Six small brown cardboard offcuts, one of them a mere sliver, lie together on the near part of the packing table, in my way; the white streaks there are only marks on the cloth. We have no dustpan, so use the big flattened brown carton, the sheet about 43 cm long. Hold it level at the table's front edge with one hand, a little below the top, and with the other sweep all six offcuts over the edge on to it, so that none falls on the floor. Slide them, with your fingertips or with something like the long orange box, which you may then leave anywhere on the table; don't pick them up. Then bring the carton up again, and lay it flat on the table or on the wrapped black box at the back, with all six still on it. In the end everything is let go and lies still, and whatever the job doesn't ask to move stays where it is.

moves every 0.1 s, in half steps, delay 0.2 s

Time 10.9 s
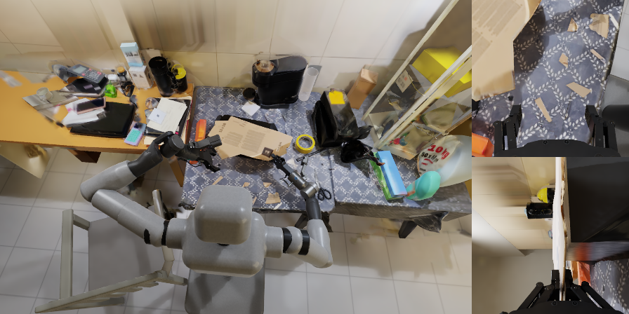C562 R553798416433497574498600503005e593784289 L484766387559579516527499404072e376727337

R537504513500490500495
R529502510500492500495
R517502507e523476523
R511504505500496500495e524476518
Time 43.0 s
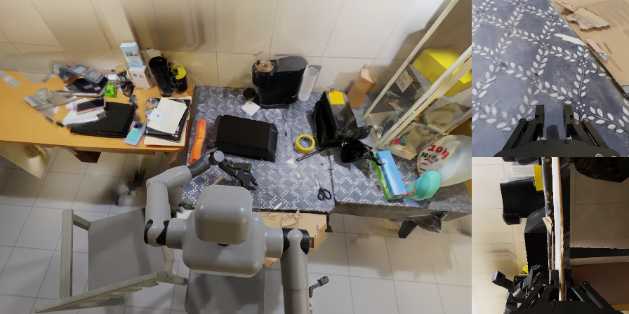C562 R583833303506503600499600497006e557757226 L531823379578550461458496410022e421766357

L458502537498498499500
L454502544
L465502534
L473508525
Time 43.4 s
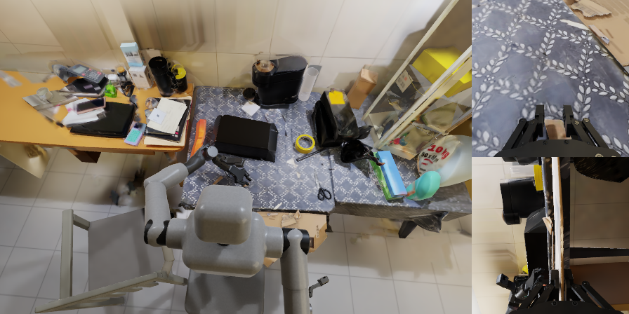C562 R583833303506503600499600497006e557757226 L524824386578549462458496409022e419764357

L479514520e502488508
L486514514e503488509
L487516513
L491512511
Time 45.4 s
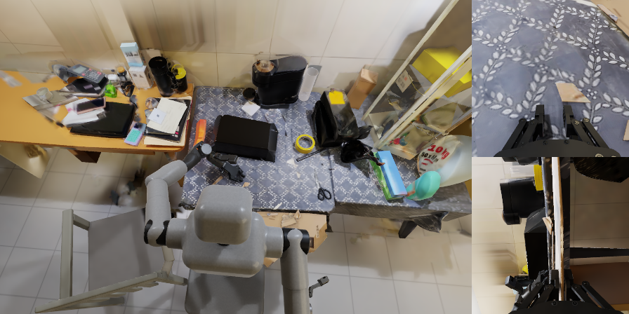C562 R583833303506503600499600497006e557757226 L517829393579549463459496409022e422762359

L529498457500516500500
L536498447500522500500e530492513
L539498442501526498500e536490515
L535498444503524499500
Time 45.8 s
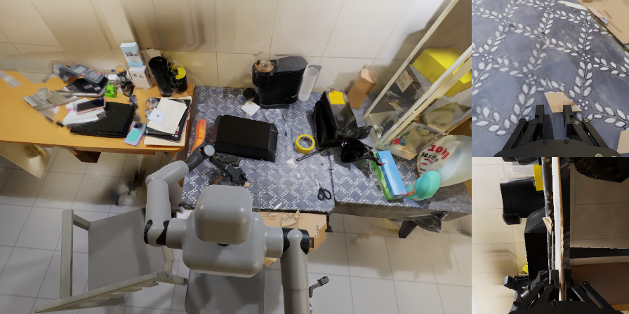C562 R583833303506503600499600497006e557757226 L520829387576550457453496412022e423762360

L536498447500520500500
L537498445500518500500
L537498445500514500500
L537496445501510498500
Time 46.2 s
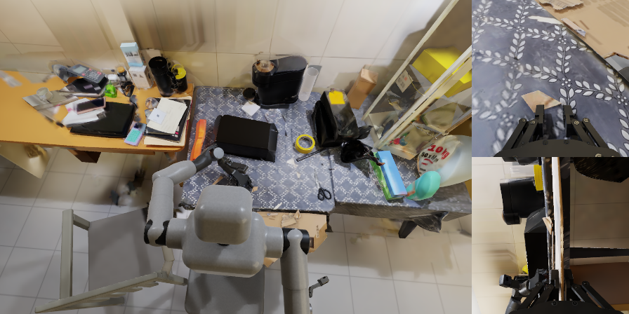C562 R583833303506503600499600497006e557757226 L528829376568550447440497420021e429761362

L536496442501508498500
L536498440e504492505
L536498440e502494504
L532498442
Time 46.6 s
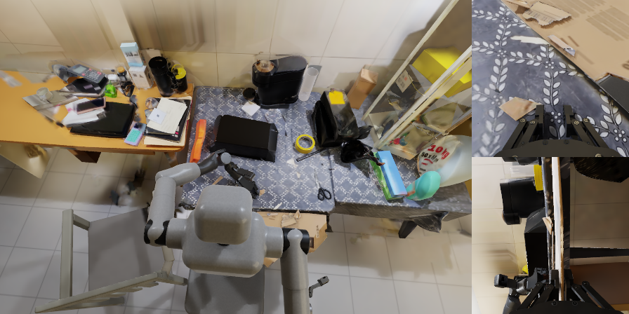C562 R583833303506503600499600497006e557757226 L535829366566550443436498423021e432761362

L532498442501504498500
L534498439
L534498439501504498500
L534498439
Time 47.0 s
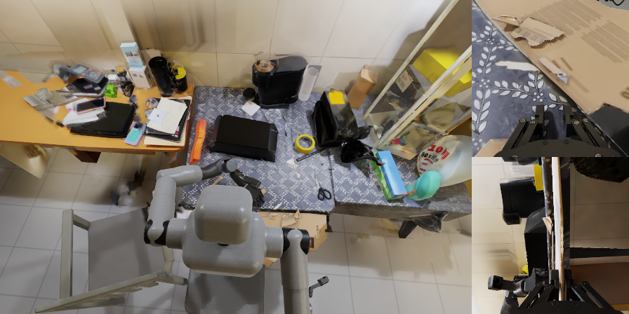C562 R583833303506503600499600497006e557757226 L542828355565550443435499424021e432761362

L533498440501502498500
L533498440
L527482448
L523462458
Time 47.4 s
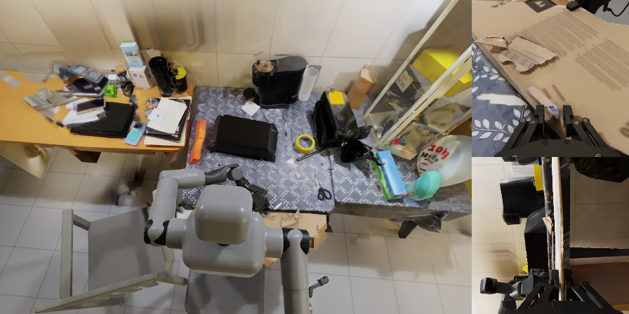C562 R583833303506503600499600497006e557757226 L549828344565550443434501425021e434763361

L496462488
L471474514499496497500e457500495
L446490534500486500500e431502488
L439492534498482499500
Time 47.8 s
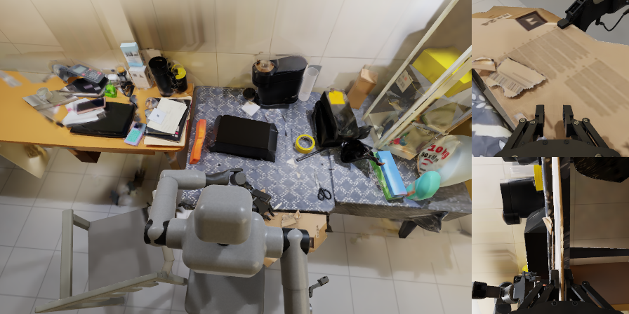C562 R583833303506503600499600497006e557757226 L550823338565550443434501425021e432762361

L436494534498480499500
L436494534498478499500
L436494534497478501500
L436496534497478501500
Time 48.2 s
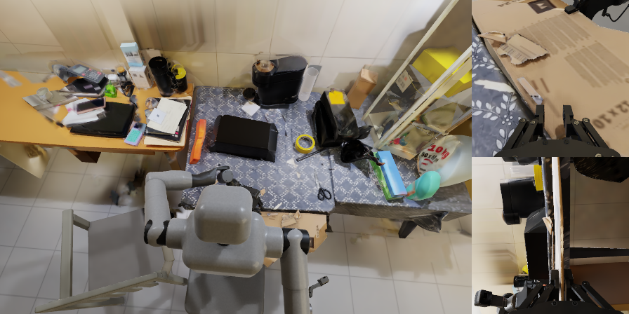C562 R583833303506503600499600497006e557757226 L538823345572550451444500417021e417761358

L435496536500478500500
L433496535500478500500
L435494536498478499500e435492457
L436494534498478499500e439492454
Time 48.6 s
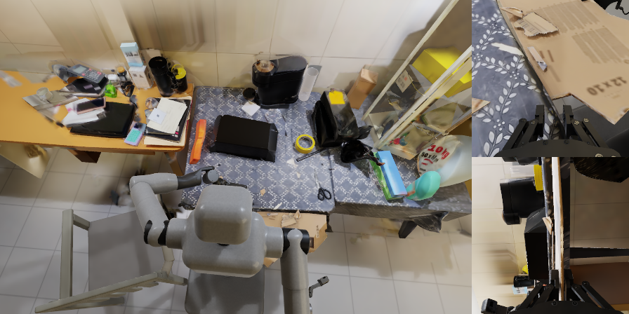C562 R583833303506503600499600497006e557757226 L525823352578550463457499410021e403759352

L436496534498478499500
L435496536498478499500
L437498537498478499500
L442500533500480500500
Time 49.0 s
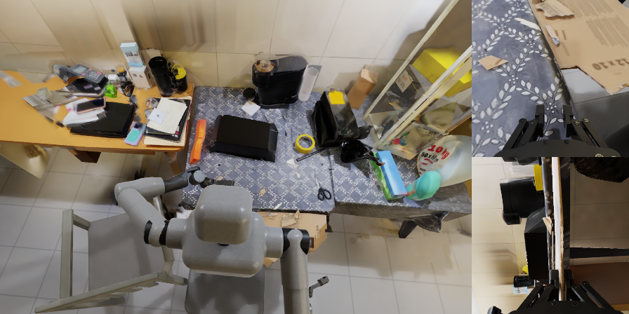C562 R583833303506503600499600497006e557757226 L512823359583550475472498404021e391756344

L451500527500484500500
L462498520500488500500
L474504517500492500500
L482510512
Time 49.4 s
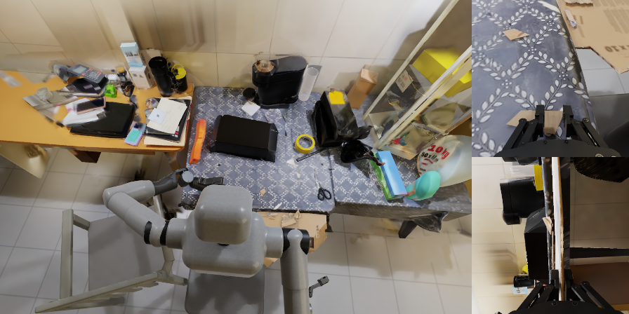C562 R583833303506503600499600497006e557757226 L501823365585550485484498401021e384753338

L485514512
L484512509498498499500
L488510507
L491508503500498500500
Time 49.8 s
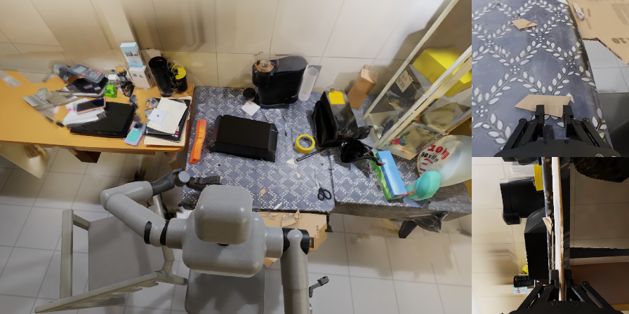C562 R583833303506503600499600497006e557757226 L497825368586550487487498401021e383752336

L494508501
L497512501
L499512502
L500506500
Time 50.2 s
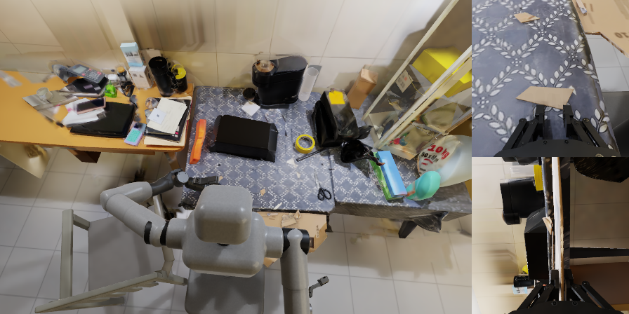C562 R583833303506503600499600497006e557757226 L496828369586550488488498401021e382753336

hold
hold
hold
hold
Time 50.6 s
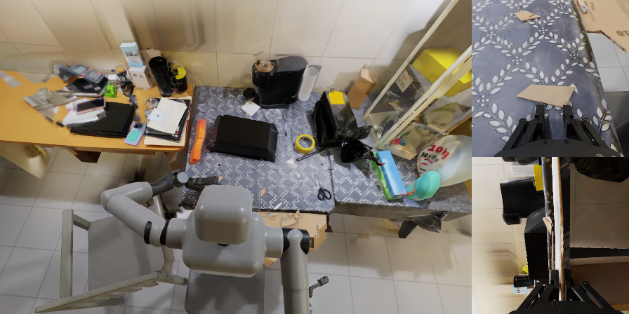C562 R583833303506503600499600497006e557757226 L496828369586550488488498401021e383753336

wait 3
L497500498499502502513
L497498498499506502513
L513498494499506502510
L531500497
L551500488
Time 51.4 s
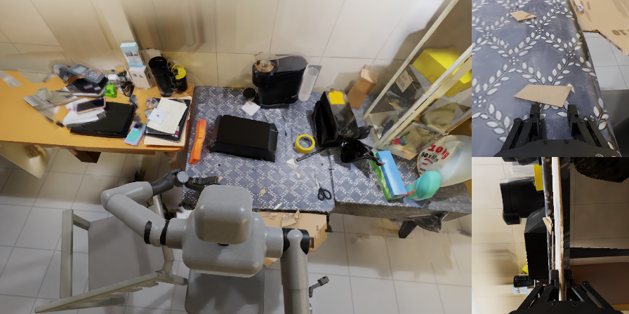C562 R583833303506503600499600497006e557757226 L496828368585550486485498401033e383753337

L563500485
L568500481498504499500
L568500478498508499500
L567500480498516499500
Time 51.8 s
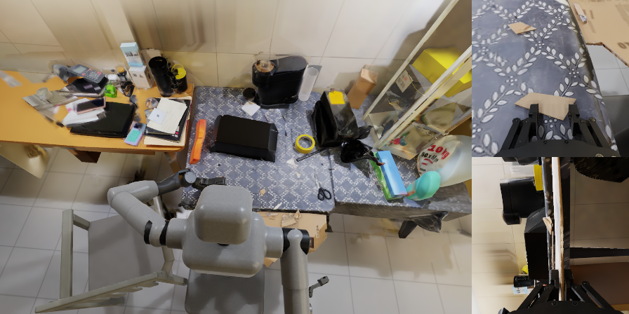C562 R583833303506503600499600497006e557757226 L506828367585550485485498401034e388756341

L566500481500522500500
L564500480502524501500
L563498477500524500500e562526530
L564498473500524500500e564526526
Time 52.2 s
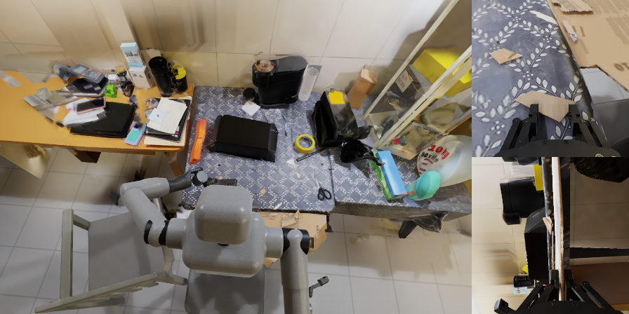C562 R583833303506503600499600497006e557757226 L519828362583550475473497404034e398761347

L564498473501524498500
L562498469503526499500
L558498467503526499500
L557498461503526499500
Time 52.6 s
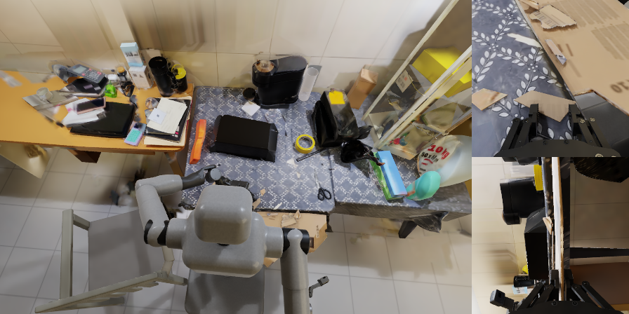C562 R583833303506503600499600497006e557757226 L532828357578550462457498410034e411765353

L556498460501526498500
L554498459501526498500
L552500458503526499500
L550500454503524499500
